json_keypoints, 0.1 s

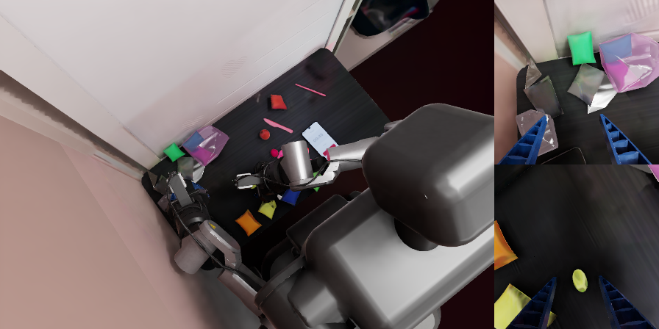R 250 109 20, 17 37 -91, 90 -43 -1, 50. L 355 294 95, 64 -8 -77, -14 -99 -1, 61. Camera 155 207 1243, 13 -10 -99, -58 -81 0
{"right": {"points": [230.2, 64.9, 130.0, 218.6, 124.5, 20.7, 282.0, 94.1, 20.0]}, "left": {"points": [278.8, 304.0, 187.3, 349.3, 254.2, 94.8, 360.8, 334.0, 95.6]}}

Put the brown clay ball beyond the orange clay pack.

{"right": {"points": [229.0, 55.7, 155.2, 217.1, 115.6, 45.6, 283.4, 84.6, 45.9]}, "left": {"points": [278.9, 303.8, 187.4, 349.4, 253.7, 94.8, 360.9, 334.1, 95.7]}}
